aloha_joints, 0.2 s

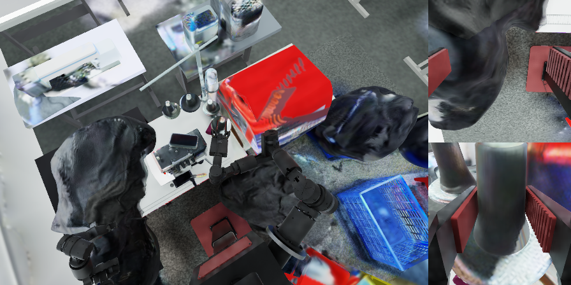R joints -49 74 42 -102 -25 119 91, 575 -336 256, 75 -57 -34, -61 -79 0, 43. L joints 51 71 -95 -113 -48 143 -50, 371 476 258, -1 3 -100, 2 -100 -3, 86. Camera 231 -78 1467, 21 -13 -97, -51 -86 0
[0.887, 1.235, -1.651, -1.971, -0.830, 2.490, -0.873, 1.00, -0.857, 1.286, 0.739, -1.777, -0.443, 2.085, 1.580, 0.50]

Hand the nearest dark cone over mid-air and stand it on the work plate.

[0.885, 1.238, -1.646, -1.970, -0.828, 2.488, -0.876, 1.00, -0.831, 1.265, 0.751, -1.828, -0.430, 2.122, 1.546, 0.30]
